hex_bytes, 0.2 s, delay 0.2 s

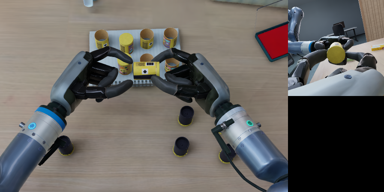R 23 682 350, -98 -17 5, 0 28 96, 30, tips 15 57 144, 12 121 144, 1 82 87, -17 76 79, -36 79 73. L -20 678 347, 94 -33 12, -2 28 96, 44, tips 12 46 144, 14 127 145, 21 79 98, 37 78 84, 54 84 80. Camera 879, 1 91 41, 100 -1 0

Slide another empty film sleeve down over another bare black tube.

79D90A8527F66BB7BBB9C80080080080080080080080080080080080080080080084E93E7907DC90386C754800800800800800800800800800800800800800800800
